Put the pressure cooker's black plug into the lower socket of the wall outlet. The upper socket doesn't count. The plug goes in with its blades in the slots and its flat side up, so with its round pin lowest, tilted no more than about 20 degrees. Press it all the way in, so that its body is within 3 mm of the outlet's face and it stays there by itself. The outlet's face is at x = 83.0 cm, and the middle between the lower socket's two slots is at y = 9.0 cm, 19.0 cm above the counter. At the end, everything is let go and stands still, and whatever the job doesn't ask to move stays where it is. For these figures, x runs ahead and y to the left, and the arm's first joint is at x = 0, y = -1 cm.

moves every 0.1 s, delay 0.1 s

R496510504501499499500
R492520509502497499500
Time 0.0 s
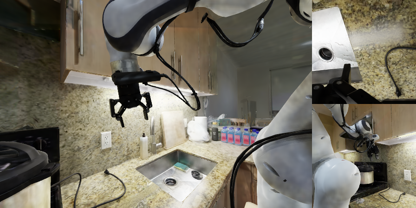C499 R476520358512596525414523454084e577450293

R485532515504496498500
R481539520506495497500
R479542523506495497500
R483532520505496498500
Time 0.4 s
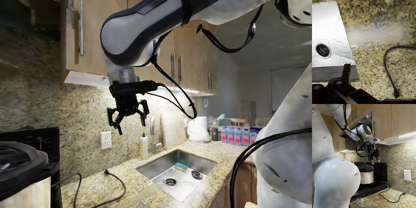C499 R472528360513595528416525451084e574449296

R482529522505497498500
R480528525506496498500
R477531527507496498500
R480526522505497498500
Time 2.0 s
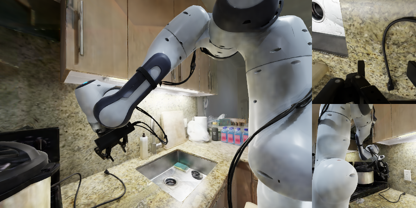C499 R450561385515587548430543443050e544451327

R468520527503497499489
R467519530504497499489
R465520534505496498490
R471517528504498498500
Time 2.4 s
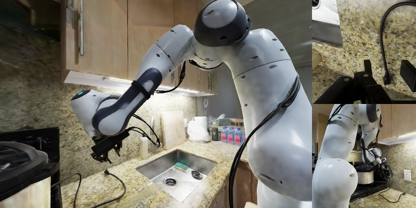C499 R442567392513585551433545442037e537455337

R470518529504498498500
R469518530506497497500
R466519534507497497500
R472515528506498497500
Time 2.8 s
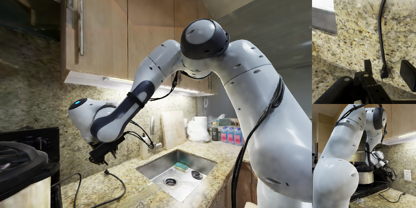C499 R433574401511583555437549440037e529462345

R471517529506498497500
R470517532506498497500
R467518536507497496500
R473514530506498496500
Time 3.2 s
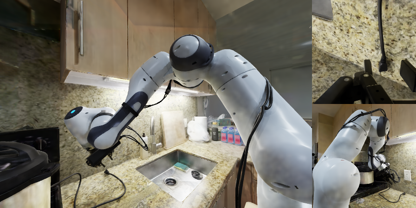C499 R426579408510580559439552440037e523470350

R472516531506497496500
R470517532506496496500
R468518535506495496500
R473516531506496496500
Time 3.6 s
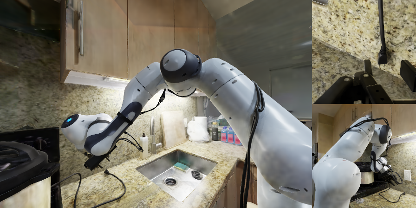C499 R420584415510578562442555440037e517477353

R476516528504498496500
R479514525503499497500
R481511523503500497500
R483509521503500497500
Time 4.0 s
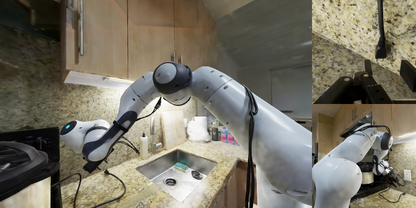C499 R414591422509577564444557440037e512485356

R486507519503500497500
R488505516503500498500
R490503515503500498500
R491502514503500498500
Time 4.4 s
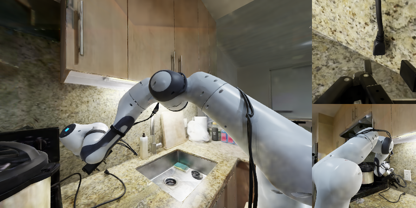C499 R411593424509576564444557440037e509490357

R491502513503499497500
R491502513503499497500
R493501511503500497500
R495500510503500497500
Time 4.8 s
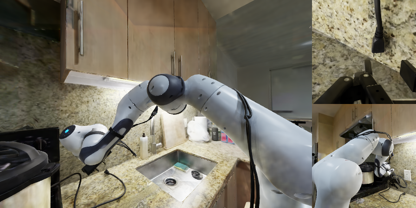C499 R409595426509576564444557440037e508493358

R497498509503500497500
R498497508502500497500
R499496507502500498500
R499495507502500498500
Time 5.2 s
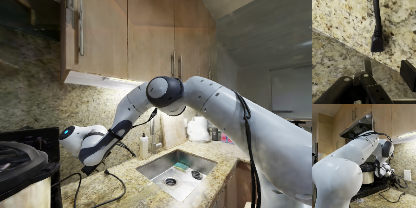C499 R409596427509576564444557440037e507495358

R499496505502500498500
R499498503
hold
hold
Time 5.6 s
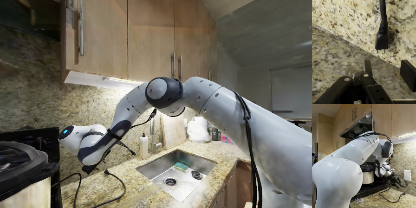C499 R408594428511575565445559441037e506495358

hold
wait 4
R500508505501500500500
R500516510501499499500
R502523513
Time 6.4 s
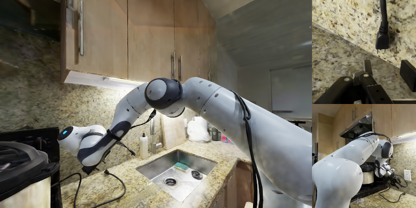C499 R409596430511574566446560441037e506497358

R502526514501499499500
R500521510
R499517507
R499513505
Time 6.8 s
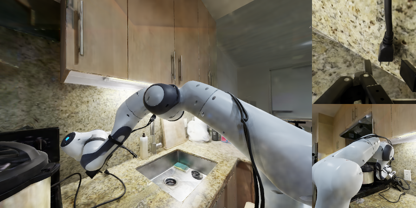C499 R411602433514573567448563442037e505500359

R498510504
R498510504
R499510503
R499511503499499503500
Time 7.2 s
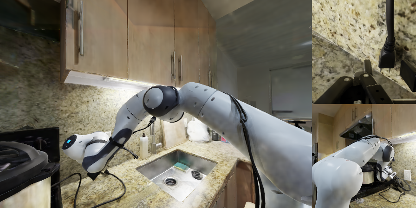C499 R413604435514573567448563442037e505502360

R499510502499499503500
R499510502499499503493
R500510502499499503493
R499508502499499504494
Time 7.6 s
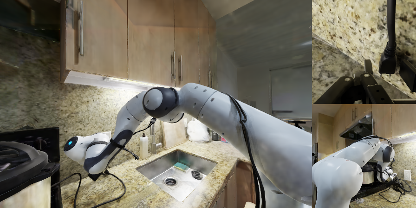C499 R414606435515572567449564442030e505503360

R498507501499499504500
R497505500499500504500
R497505499499500504500
R497504499499500504500
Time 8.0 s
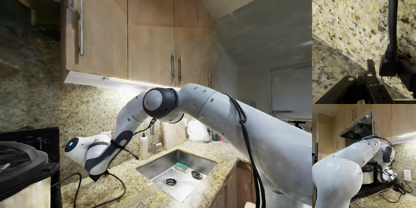C499 R414607436514572568449564442030e505503360

R497504499499500504500
R498504499499500503500
R500503499
R501502499
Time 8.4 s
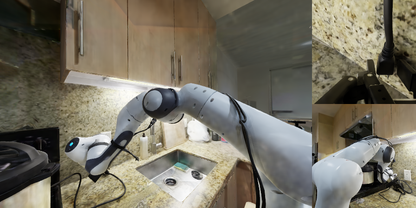C499 R413608436512573567447562442030e505503360

R502501499
R502500499
R502499499
R502499499
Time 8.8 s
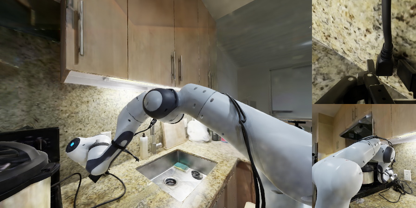C499 R413608436512573567447562442030e505503361

R502499499
R502499499500500500470
R502499499500500500470
R502499499500500500472
R501499498499500500479
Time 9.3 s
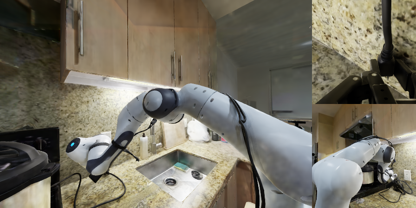C499 R413608436512573567447562442021e505503361

R501499498499500500479
R501499498500500500479
R501499498
R501499498
hold
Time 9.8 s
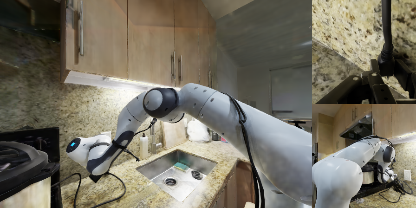C499 R413608436512573567447562442021e505503361

hold
R500489500498500502490
R500479500496500505490
R503462500491501512490
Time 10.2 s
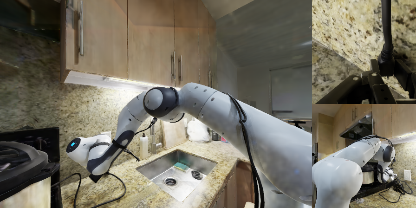C499 R413607435510574567447561441021e507500361

R507448499487502517490
R513439500485502520490
R518434499484502521490
R520435499484501520490
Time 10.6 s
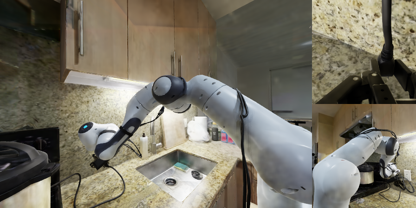C499 R413591437495582557435540436021e517488364

R520437499483501520490
R515439504484500520490
R510440509484500520490
R502454512488500516490
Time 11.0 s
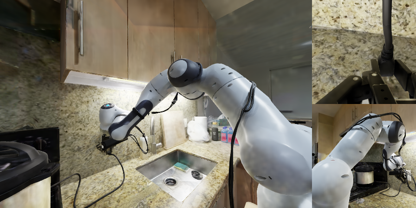C499 R416575438479587544428517433021e529477366

R496467513491499511490
R493483509495499506490
R492492504497499503490
R492495504
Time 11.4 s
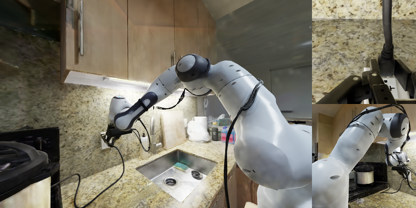C499 R417566440470588537426503432021e537473367

R493496505
R494497506
R495497506
R495497507
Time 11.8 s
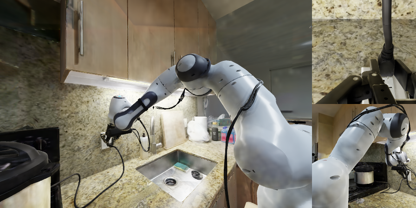C499 R417565440469588536427502432021e537473367

R495497507
R496498506
R497501505
R498503503
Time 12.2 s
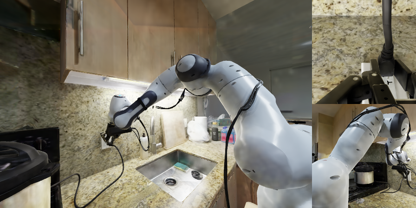C499 R416564441468588536427501432021e536473367

R498503501
R499502500
hold
hold
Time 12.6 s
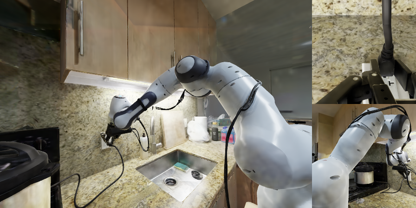C499 R416565442468588536427501432021e536474368

hold
hold
hold
hold
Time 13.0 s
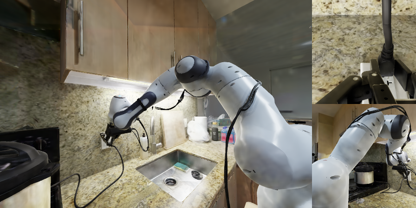C499 R415565441468588536427501432021e536474368

R502499501
R502499501
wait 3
R498500499
R494501498499500500490
R494501499
R494501501
R495502503
